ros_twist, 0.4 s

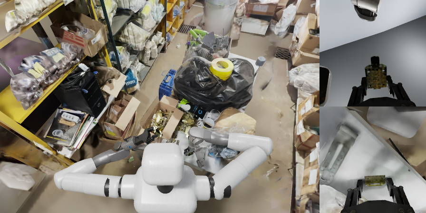R 266 -167 13, 0 -1 -100, -39 92 -1, 49. L 267 53 311, 14 -80 58, 98 5 -17, 40. Camera -159 11 1185, 56 2 -83, 1 -100 -1

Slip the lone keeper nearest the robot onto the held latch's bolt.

right_twist: {linear: {x: -0.002, y: -0.002, z: 0.011}, angular: {x: 0.01, y: 0.02, z: -0.03}}
right_gripper: {position: 0.048}
left_twist: {linear: {x: 0.000, y: 0.000, z: 0.000}, angular: {x: 0.00, y: 0.00, z: 0.00}}
left_gripper: {position: 0.000}
